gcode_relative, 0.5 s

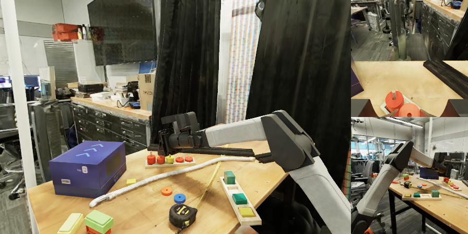R 655 16 63, 95 2 -31, 2 -100 -2, 32. Camera 67 476 393, 72 -66 -23, -68 -73 -2

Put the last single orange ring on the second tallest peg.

G91 G1 X3.1 Y-2.1 Z-3.0 A-2.0 B-0.1 C0.7 S19.5
